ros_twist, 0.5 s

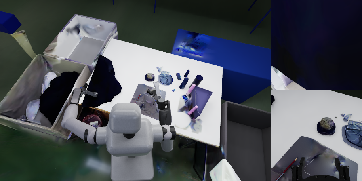R 466 -219 169, 80 13 -59, 14 -99 -2, 70. L 616 445 33, 73 -4 -68, -62 39 -68, 0. Camera -184 -16 1363, 48 -3 -88, -4 -100 2

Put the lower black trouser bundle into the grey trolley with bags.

right_twist: {linear: {x: 0.000, y: 0.000, z: 0.000}, angular: {x: 0.00, y: 0.00, z: 0.00}}
right_gripper: {position: 0.070}
left_twist: {linear: {x: -0.067, y: -0.055, z: 0.000}, angular: {x: 0.00, y: 0.00, z: 0.00}}
left_gripper: {position: 0.000}
